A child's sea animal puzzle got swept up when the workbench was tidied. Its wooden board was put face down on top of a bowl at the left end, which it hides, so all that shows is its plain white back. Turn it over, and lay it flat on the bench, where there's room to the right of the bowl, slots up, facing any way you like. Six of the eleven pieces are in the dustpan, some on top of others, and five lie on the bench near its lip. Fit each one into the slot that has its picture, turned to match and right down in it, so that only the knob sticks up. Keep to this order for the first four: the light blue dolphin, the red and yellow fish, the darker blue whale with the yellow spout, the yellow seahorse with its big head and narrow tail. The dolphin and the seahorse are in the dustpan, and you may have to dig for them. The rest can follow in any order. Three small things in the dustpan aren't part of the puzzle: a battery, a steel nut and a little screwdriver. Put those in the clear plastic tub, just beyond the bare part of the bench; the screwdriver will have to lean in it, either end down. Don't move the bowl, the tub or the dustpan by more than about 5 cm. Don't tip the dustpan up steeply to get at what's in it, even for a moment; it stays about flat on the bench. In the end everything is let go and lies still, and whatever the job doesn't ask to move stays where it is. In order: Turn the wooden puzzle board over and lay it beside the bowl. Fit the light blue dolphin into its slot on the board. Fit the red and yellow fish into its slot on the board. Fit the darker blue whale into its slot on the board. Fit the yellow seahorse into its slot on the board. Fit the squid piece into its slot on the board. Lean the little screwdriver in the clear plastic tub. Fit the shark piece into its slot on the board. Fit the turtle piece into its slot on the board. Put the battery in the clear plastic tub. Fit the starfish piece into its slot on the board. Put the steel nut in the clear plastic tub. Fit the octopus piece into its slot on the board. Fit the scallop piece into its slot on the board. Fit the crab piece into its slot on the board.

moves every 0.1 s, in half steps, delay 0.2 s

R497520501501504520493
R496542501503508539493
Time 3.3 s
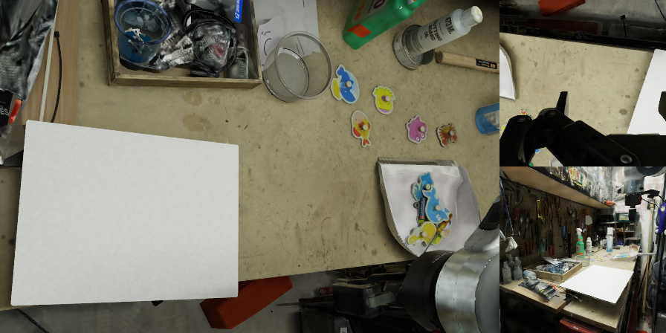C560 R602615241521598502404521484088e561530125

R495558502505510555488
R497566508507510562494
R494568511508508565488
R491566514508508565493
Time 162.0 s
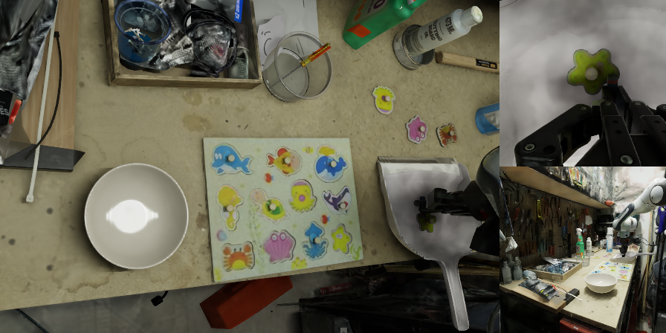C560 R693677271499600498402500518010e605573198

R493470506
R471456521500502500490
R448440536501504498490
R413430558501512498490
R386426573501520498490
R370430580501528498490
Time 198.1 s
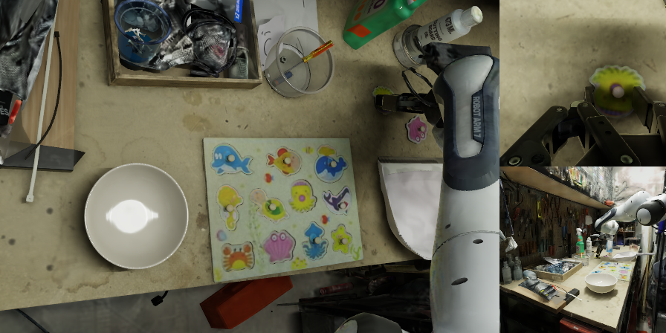C560 R670676323495595532599501514044e597592213

R508500514504506499500
R506500513503506499500
R506500513503506499500
R504500512503506499500
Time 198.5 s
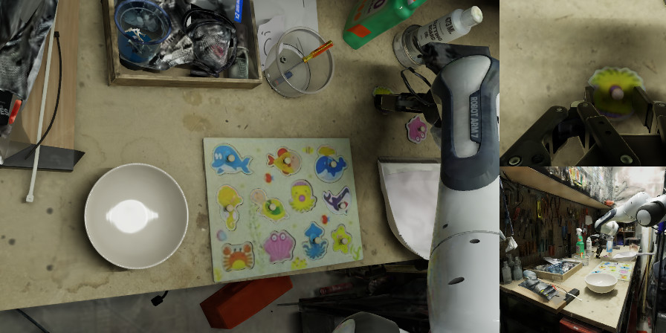C560 R671676323495594533599501513044e597593213

R505502508
R505502504
R504502499
hold
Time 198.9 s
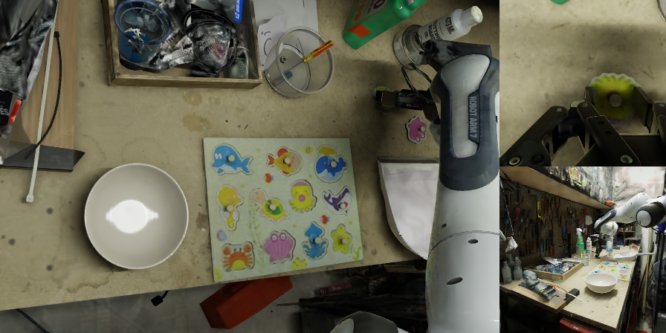C560 R671677325495594534599501511044e598594213

hold
hold
hold
R499500497498500499460
R499500497498500499460
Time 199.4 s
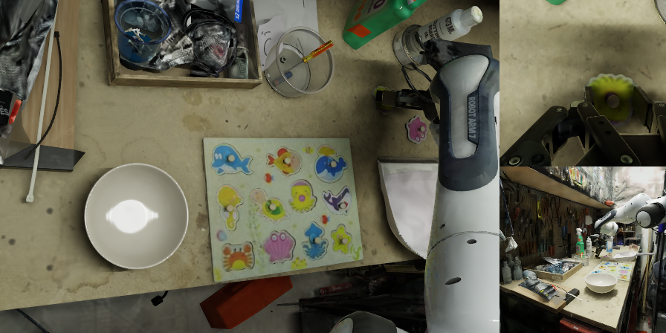C560 R672677325496594534599500511044e598594213

R498500499500500500460
R498498499500500500468
R498498499500500500478
R498498499500500500487
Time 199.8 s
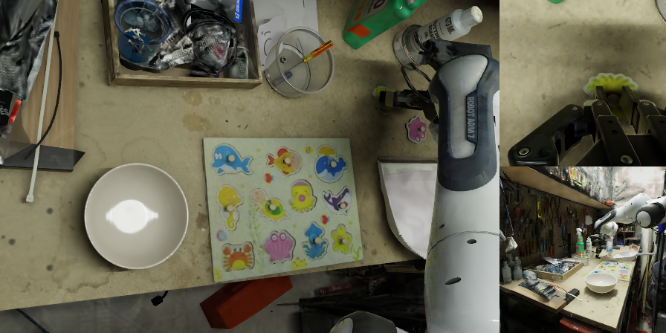C560 R672677325496594534599500511013e598594213

R498498499500500500489
R498500499500500500489
R498500499500500500489
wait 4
R497482497
R496466494
R480450478496486494490
R466440460493470489490
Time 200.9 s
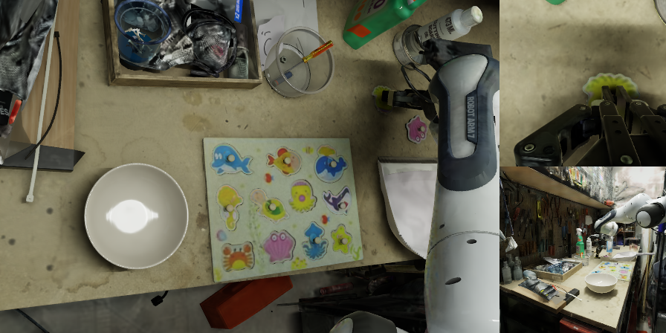C560 R672676325497594534599500511011e597592213

R447446440489446479490
R436456425484428473490
R433470416481418472490
R432480411479412471490
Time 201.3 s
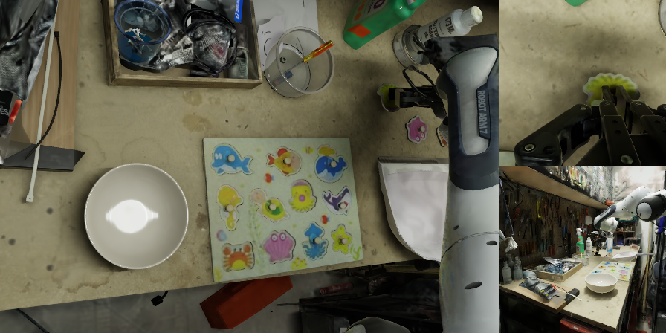C560 R668668323499595531595491531011e593583212

R439488411476410472490
R444490414475408474490
R449490419477408477490
R454490423476408478490
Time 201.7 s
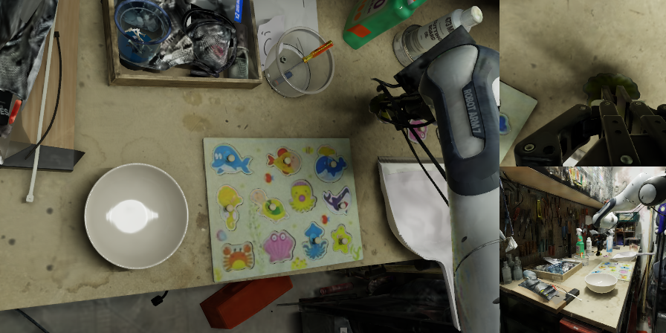C560 R659666314503598520570484570011e586571210

R455490426477406481490
R455490430476406483490
R456490433475404487490
R456490435474404488490
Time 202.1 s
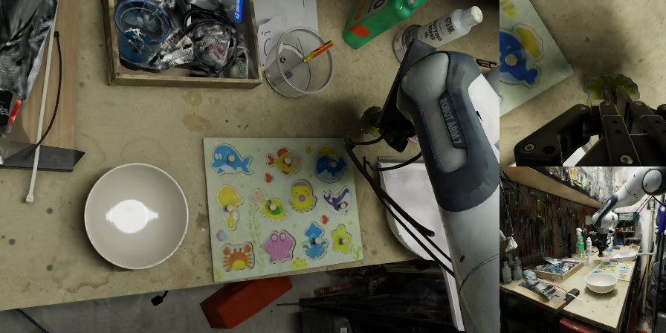C560 R652666306507599510529489595011e581564207

R458490435471404492490
R458490435470406493490
R456490433467406496490
R457490431467406498490
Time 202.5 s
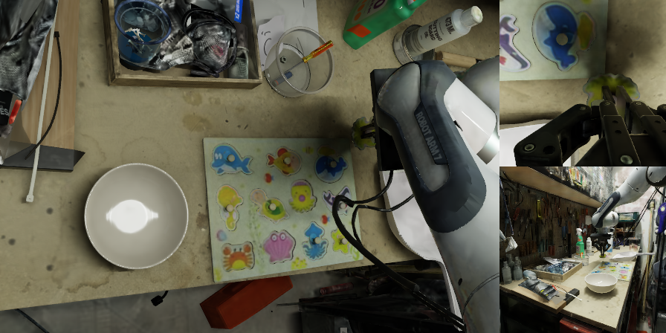C560 R646666300512599501481501598011e578559204

R458490429465406502490
R458488429464406504490
R457490427462408505490
R457490427461408507490
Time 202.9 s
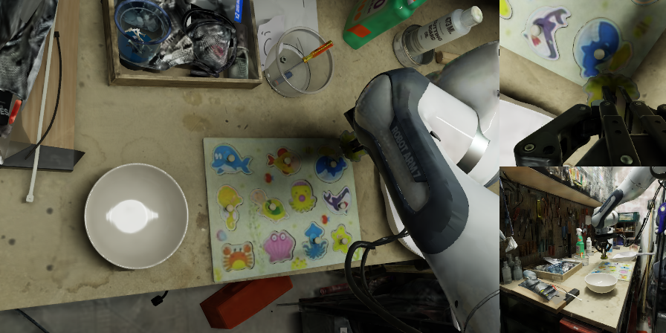C560 R640666293516598492438517577011e575555201

R455490426461408509490
R455492426460408511490
R454494423459410513490
R452496421458412515490
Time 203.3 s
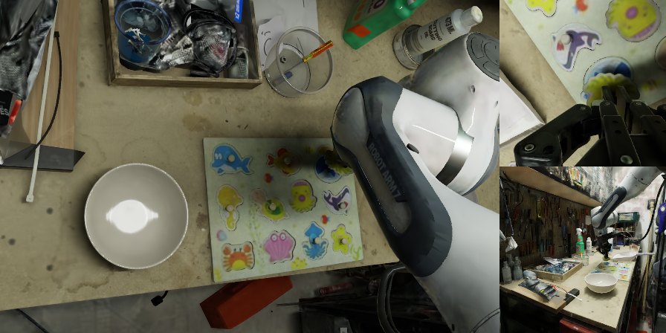C560 R633666286520596482411526537011e573552199

R452502421460420517490
R454510421462426518490
R468518435469442514490
R482526451477458511490
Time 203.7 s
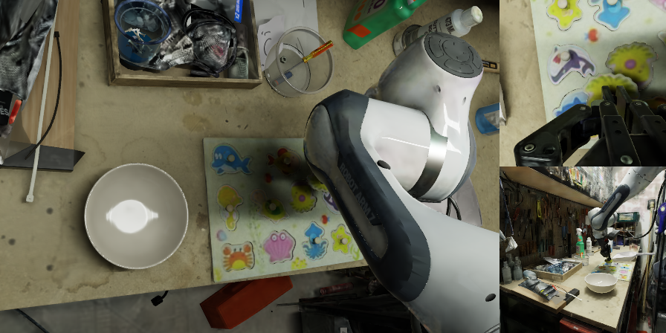C560 R625668278523593473403522492011e572549197

R496516464485474507490
R505506476490486505490
R510498484495492502490
R510496489497494501490
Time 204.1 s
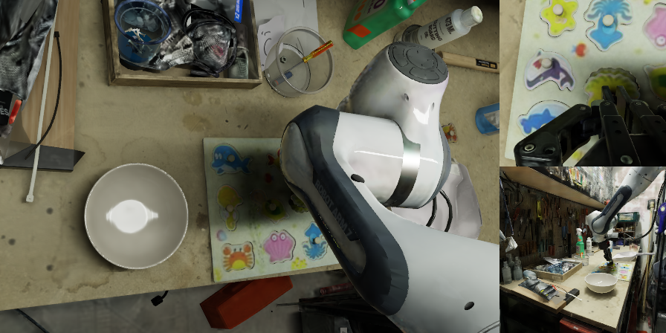C560 R621672273524592469405517475011e571549196

R510496489
R509496488
R508496490
R507494492
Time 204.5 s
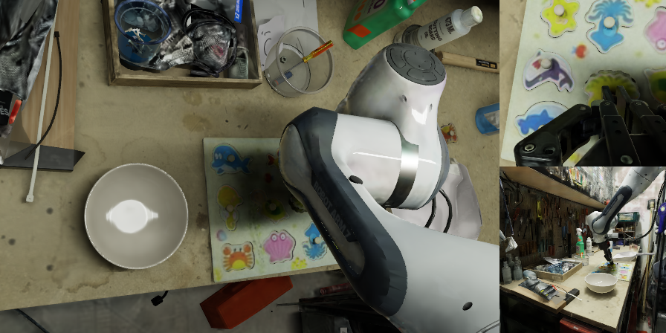C560 R621672272525592468405516473011e571549196

R507494494
R501494496
hold
hold
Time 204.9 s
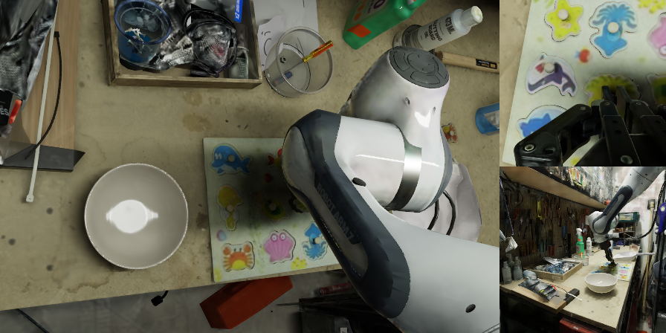C560 R623672271525592468405516472011e571548196

hold
hold
hold
hold
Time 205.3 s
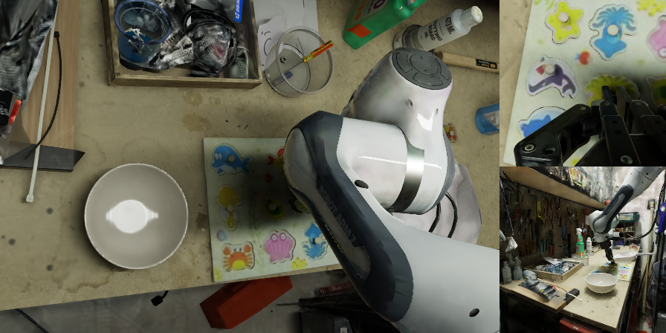C560 R622671271525592468405516472011e571548195

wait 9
R502508501
R502512501
R502516501
R502518501
R502516501
R504514501
R504512501
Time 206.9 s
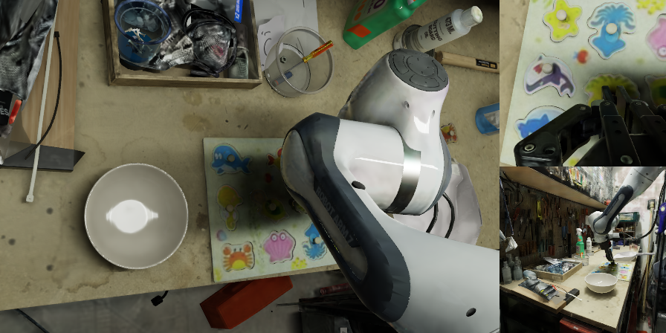C560 R622672271525592469405516471011e571548195

R503510503
R503510503
R503508503
R503508503
R503506503
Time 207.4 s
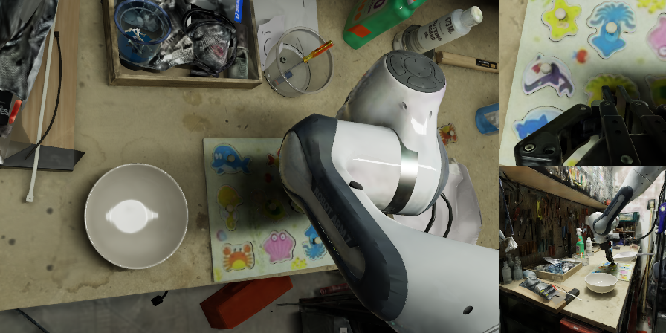C560 R622673271525592469405516471011e571548196

R503502503
R503500503
R503500503
R502502505
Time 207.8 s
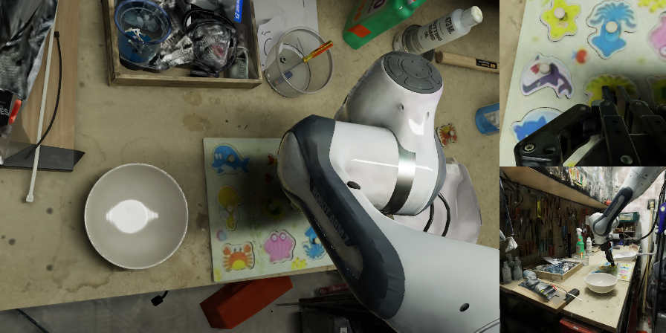C560 R622674271525592468405516472011e571549196

R502506507
R495506507
R492504504
R487504502
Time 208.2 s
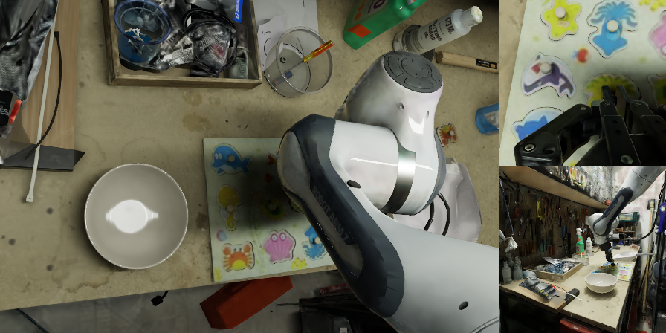C560 R622674271525592468405516472011e571549197

R481502499
R479500499
R477500498
R478500496
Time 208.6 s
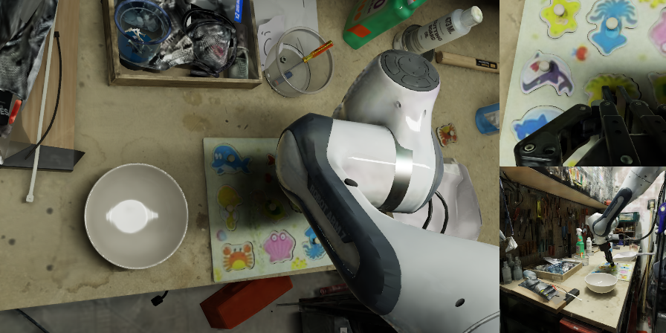C560 R622675272525592469405516472011e571549197

R477500494
R477502492
R477502492
R478502490499500502521
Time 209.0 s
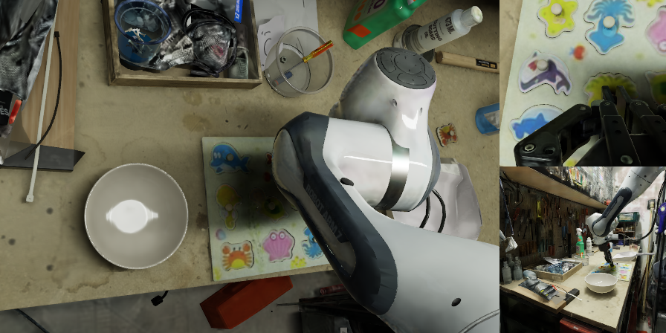C560 R621675272525592469405517472011e570549197

R478502490499500502521
R479498488499500502521
R483494489499500502512
R485478488
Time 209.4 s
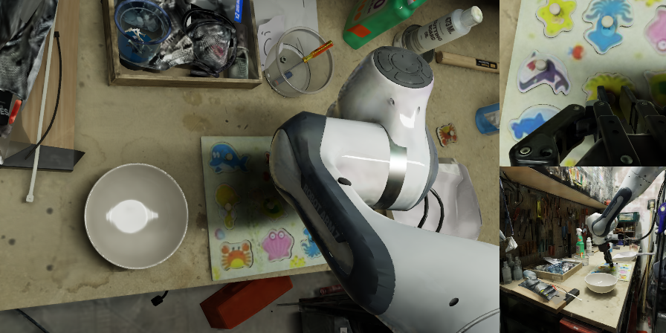C560 R620675272525592469405517472029e570549197

R487464489
R503446497500502500500
R520432503500506500500
R560436522510520495500
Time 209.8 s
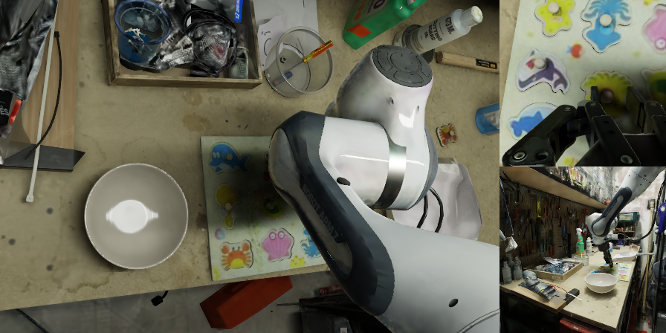C560 R620673273526592469405517472033e570549197

R593448536519532490500
R613468546528548489512
R622486557535556487512
R617504564538564488510
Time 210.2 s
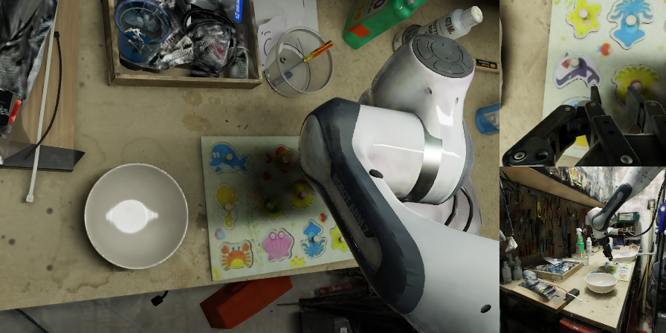C560 R632664278528592474404525487034e572549196

R613512569543568488500
R608514572544570491500
R606512571546570491500
R608510572547570494500
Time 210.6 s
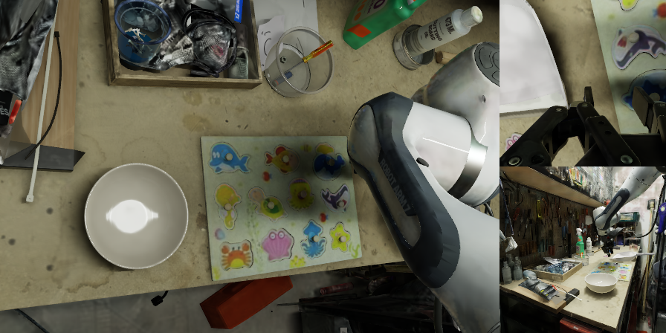C560 R651664286529594485409532525045e577554200

R610510572548572496500
R614510574548570498500
R617512575547570500500
R621516576546566502500
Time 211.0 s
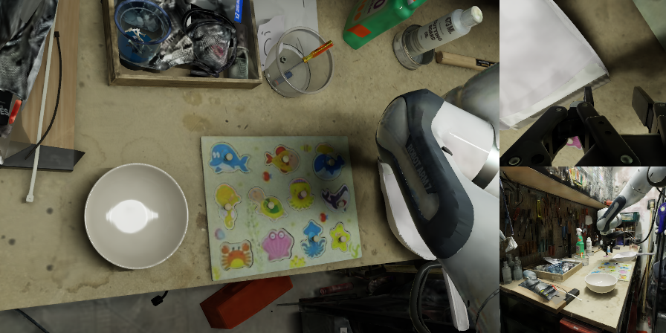C560 R668665295530595497426525563045e583562204

R623520577544562503500
R612522571537548505500
R599524566528538504500
R571530556522526504500
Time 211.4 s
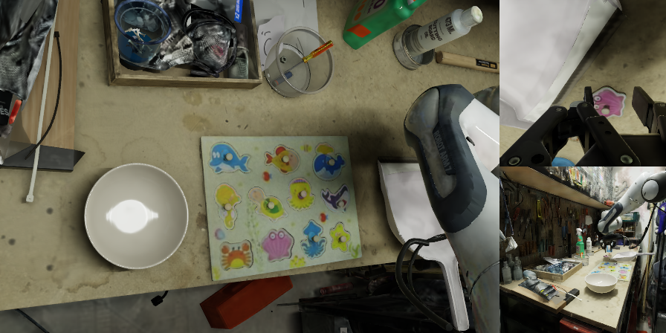C560 R685666303532595508451510587045e591574208

R547534545515518506500
R524534532508510507500
R511528523505504508500
R505522517504502508500
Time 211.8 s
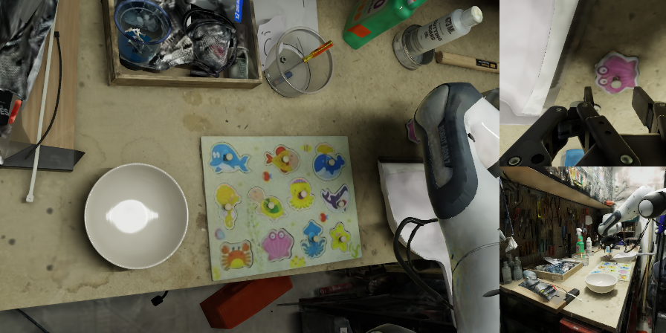C560 R695671309534593512461503592045e597586211

R502518511504502508500
R502516507504502508500
R500514506504502508500
R501512504503502510500
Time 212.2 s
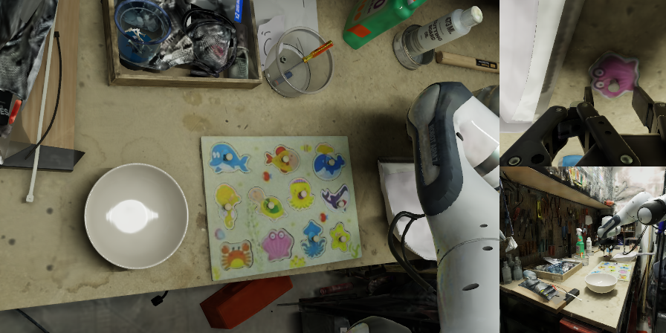C560 R696675311534593512461502592045e599592211

R501510504503502510500
R499508504503500510500
R499506504504500508500
R497504503502500507500
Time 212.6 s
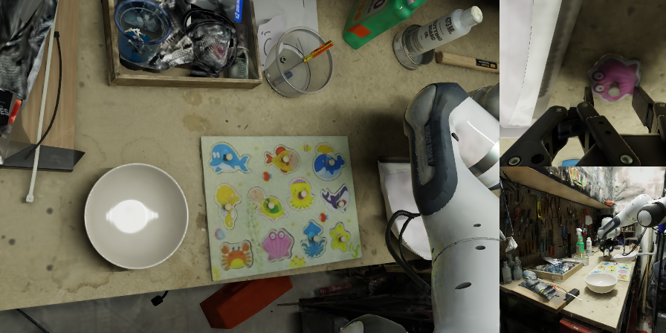C560 R697676311534593512462502592045e600594211

R495500502502500507500
R495498502502500507500
R496498501502500507500
R496500501502502507500
